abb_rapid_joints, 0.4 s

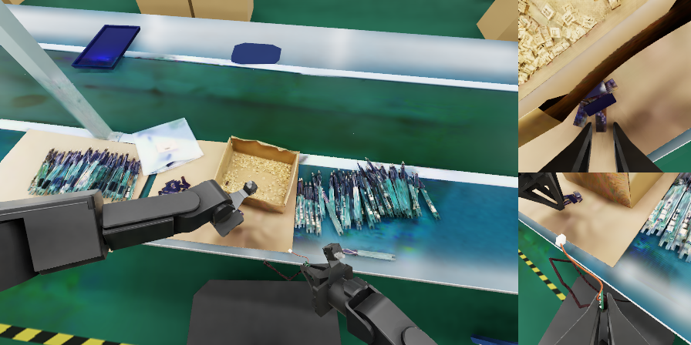R joints 28 26 32 -109 -23 -3 24, 287 -83 45, 53 53 -66, 48 -83 -29, 6. L joints 32 -32 -83 95 44 18 -66, 407 113 15, 5 -5 -100, -76 -65 0, 21. Torso joints 27. Base. Camera 218 27 620, 49 0 -87, 2 -100 0
T_ROB_R: MoveAbsJ [27.8,25.7,31.7,-108.6,-23.3,-2.5,23.9], vmax, fine, tool0;
T_ROB_R: g_MoveTo 5.9;
T_ROB_L: MoveAbsJ [32.0,-32.2,-82.9,95.1,44.3,18.3,-66.3], vmax, fine, tool0;
T_ROB_L: g_MoveTo 20.6;
Set_torso [27.2];
Set_base [0.0,0.0,0.0];

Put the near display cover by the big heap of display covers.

T_ROB_R: g_MoveTo 0.0;
T_ROB_L: MoveAbsJ [32.0,-32.0,-82.8,95.0,44.2,18.6,-66.5], vmax, fine, tool0;
T_ROB_L: g_MoveTo 14.6;
